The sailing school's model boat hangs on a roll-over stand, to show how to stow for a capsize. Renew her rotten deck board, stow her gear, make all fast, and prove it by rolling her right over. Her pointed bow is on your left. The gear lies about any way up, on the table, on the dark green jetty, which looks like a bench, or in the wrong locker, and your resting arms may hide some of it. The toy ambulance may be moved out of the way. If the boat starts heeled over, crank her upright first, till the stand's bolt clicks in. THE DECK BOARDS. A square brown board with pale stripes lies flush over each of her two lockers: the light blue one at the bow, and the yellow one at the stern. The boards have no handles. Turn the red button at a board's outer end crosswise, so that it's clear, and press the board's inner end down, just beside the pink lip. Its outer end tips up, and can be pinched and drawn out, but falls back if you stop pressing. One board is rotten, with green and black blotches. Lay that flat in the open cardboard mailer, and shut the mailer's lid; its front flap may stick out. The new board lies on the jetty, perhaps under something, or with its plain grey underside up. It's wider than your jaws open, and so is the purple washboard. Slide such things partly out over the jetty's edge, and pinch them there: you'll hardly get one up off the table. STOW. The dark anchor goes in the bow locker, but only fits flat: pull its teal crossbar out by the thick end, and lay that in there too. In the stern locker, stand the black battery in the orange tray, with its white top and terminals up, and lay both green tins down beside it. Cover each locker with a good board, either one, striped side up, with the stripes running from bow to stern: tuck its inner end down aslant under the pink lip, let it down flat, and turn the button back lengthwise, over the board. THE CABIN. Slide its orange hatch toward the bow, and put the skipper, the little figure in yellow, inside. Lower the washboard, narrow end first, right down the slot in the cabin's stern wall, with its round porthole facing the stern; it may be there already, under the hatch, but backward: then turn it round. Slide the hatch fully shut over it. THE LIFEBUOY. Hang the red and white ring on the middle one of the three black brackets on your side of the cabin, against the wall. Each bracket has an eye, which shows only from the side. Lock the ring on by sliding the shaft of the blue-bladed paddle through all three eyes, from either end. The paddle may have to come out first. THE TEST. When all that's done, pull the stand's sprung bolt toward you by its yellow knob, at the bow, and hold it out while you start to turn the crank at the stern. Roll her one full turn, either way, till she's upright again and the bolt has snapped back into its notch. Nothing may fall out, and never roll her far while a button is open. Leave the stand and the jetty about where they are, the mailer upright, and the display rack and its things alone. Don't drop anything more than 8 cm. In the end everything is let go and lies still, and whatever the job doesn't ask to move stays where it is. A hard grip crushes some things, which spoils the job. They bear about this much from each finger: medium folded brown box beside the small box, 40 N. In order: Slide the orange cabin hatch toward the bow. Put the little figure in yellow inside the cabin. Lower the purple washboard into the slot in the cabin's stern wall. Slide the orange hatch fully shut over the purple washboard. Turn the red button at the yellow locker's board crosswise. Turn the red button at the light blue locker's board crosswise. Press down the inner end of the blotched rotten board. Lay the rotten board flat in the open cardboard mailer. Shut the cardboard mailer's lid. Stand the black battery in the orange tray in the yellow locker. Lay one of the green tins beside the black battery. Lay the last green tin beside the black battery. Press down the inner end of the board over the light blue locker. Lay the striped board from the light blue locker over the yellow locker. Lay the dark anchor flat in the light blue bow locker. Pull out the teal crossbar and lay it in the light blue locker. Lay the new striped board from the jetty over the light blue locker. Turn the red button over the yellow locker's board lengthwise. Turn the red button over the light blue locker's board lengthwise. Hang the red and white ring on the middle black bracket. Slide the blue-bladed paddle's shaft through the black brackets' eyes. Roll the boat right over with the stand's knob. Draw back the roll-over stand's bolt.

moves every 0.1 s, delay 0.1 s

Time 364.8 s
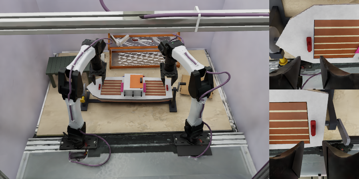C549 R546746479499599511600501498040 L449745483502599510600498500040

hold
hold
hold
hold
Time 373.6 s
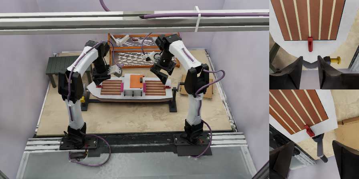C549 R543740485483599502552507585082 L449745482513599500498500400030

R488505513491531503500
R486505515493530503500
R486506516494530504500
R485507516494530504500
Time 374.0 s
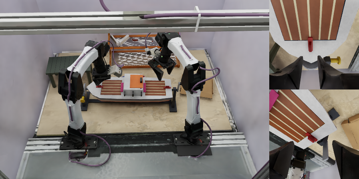C549 R540741490481598502573513567082 L449745482513599500498500400030

R484507518494531505500
R483508522494531504500
R483510523493531504500
R482511524492530504500
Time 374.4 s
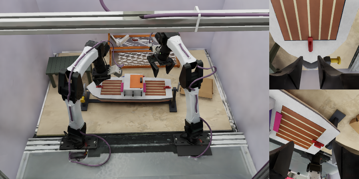C549 R536741496478597504588518544082 L449745482513599500498500400030

R483512523491530504500
R483513522493530505500
R483513522495530506500
R483514522494530506500
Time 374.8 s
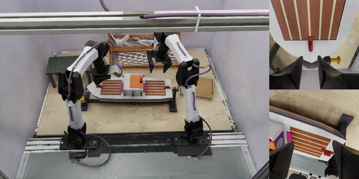C549 R531743503475597505596523518082 L449745482513599500498500400030

R481515527494530506500
R481519530492531505500
R480520531492531505500
R481519529492530505500
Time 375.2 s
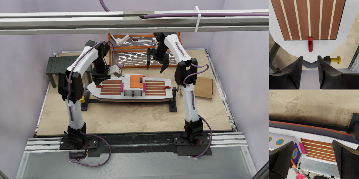C549 R527746509473596506596528490082 L449745482513599500498500400030

R482517527492530505500
R483518527492530505500
R484520526491530505500
R485522525490530505500
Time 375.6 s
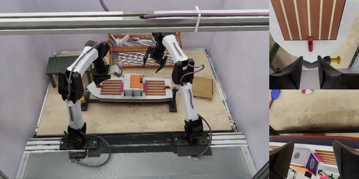C549 R522750516471595507588530463082 L449745482513599500498500400030

R484523525491530505500
R485523525491530505500
R485524525491530505500
R486526524491530505500
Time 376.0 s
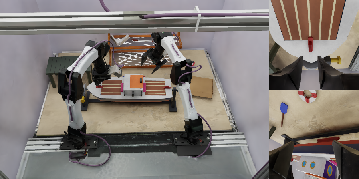C549 R519755521469595506573528438082 L449745482513599500498500400030

R486528524491530505500
R488529522489529504500
R489531519486528503500
R491535517485528503500
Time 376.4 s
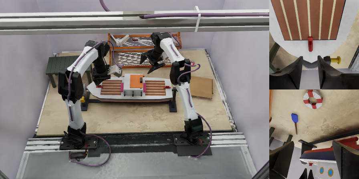C549 R515760526467594507553525419082 L449745482513599500498500400030

R492535514486529503500
R496526507489522502500
R496521507490520501500
R495510510493518502500
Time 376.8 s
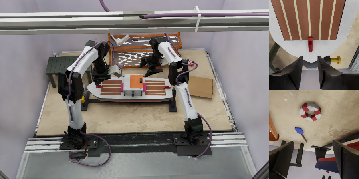C549 R514770528468595501533512406082 L449745482513599500498500400030

R496510509493517502500
R497516507493516501500
R498522504493514500500
R499525503493513500500
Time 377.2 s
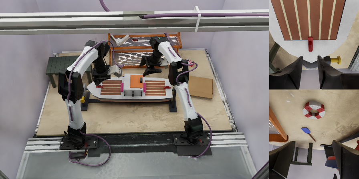C549 R513770531466594502518509402082 L449745482513599500498500400030

R499524501493512500500
R498518503495511501500
R498513503497510501500
R499509502498507501500
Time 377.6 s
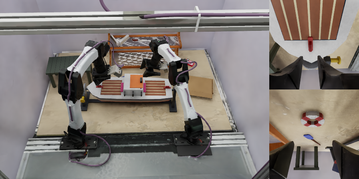C549 R513776531467594500508502400082 L449745482513599500498500400030

R499505501499505501500
R499498502500503501500
R499497501
R500497500
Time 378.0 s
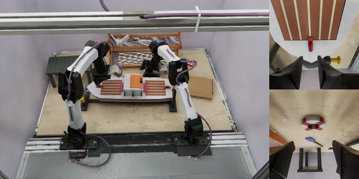C549 R512778531467594499504501400082 L449745482513599500498500400030

R500498500
R500498499
R500498499
R500498499
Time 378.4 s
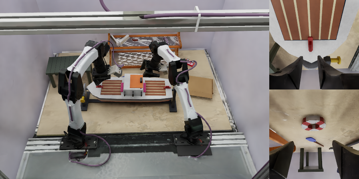C549 R512779531466594499503500400082 L449745482513599500498500400030

R500496500
R500494501
R500495500
R500496500
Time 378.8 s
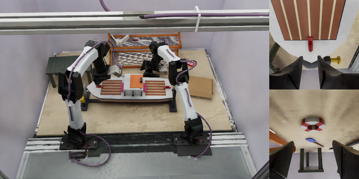C549 R512779531466594499503500400082 L449745482513599500498500400030

R500498500
hold
R500502500
R500502500
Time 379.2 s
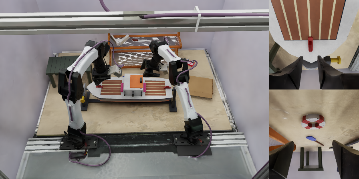C549 R512777531466594500503501400082 L449745482513599500498500400030

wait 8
R500511500
R500518500
R500520500
R501522499
R500519500
R500519501
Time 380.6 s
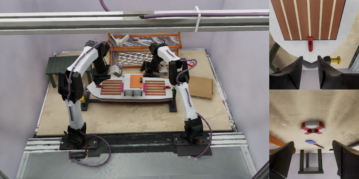C549 R512782531466594499503500400082 L449745482513599500498500400030

R500514501
R500513501
R500515500
R501518498
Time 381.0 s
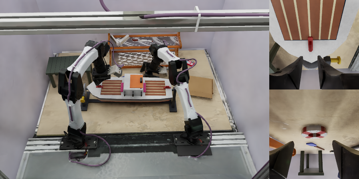C549 R512784532466594501503502400082 L449745482513599500498500400030

R501519498
R501519498
R501516498
R501514498
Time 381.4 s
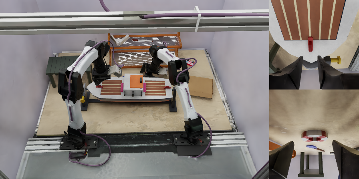C549 R512786532466594501503502400082 L449745482513599500498500400030

R501513497
R501512497
R501512496
R502512496
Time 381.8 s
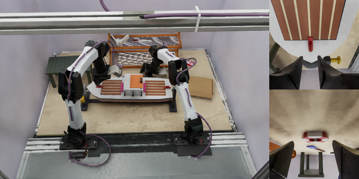C549 R512786532466594501503502400082 L449745482513599500498500400030

R502512496
R501509498
R500505500
R500504500
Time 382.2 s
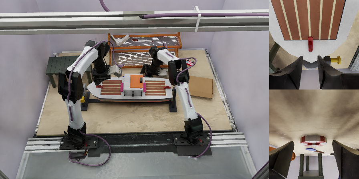C549 R512788531466594500503501400082 L449745482513599500498500400030

R500504499
R500504500
R500503499
R500503499
hold
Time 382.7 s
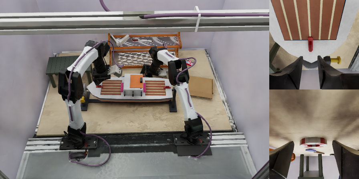C549 R512789531466594500503501400082 L449745482513599500498500400030

hold
R500500500500499500460
R500500500500499500460
R501500500500500500460
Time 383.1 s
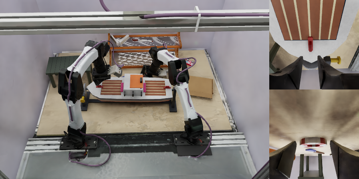C549 R512789531466594500503501400062 L449745482513599500498500400030

R501500501501500499460
R501500501501500499460
R501500501501500499460
hold
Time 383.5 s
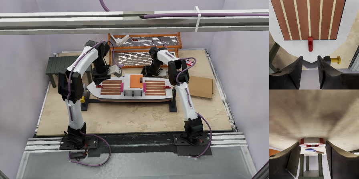C549 R512789531465594499503500400052 L449745482513599500498500400030

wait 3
R499485498501498498490
R498470497501497497490
R496456495502496496490
R494458495502496497490
R493458487502495496490
R491459479501493494490
